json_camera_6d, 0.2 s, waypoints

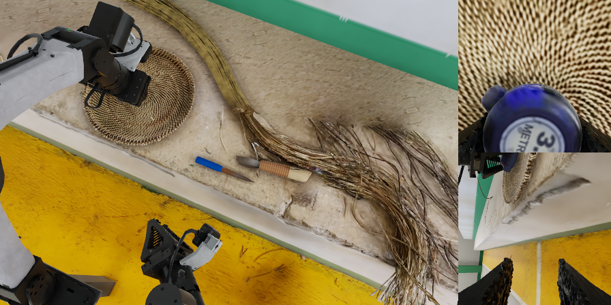R -132 142 694, -41 -69 59, 38 46 80, 36. L -212 -135 809, 7 8 99, 93 35 -9, 57. Camera 749, 0 -33 -94
{"right": {"position": [-0.132, 0.142, 0.694], "rotation": [0.829, -0.554, -0.078, 0.382, 0.459, 0.802], "gripper": 0.036}, "left": {"position": [-0.212, -0.135, 0.809], "rotation": [0.357, -0.933, 0.049, 0.932, 0.351, -0.094], "gripper": 0.057}}

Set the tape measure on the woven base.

{"right": {"position": [-0.132, 0.142, 0.694], "rotation": [0.829, -0.554, -0.078, 0.382, 0.459, 0.802], "gripper": 0.036}, "left": {"position": [-0.204, -0.135, 0.816], "rotation": [0.379, -0.925, 0.007, 0.918, 0.375, -0.130], "gripper": 0.017}}
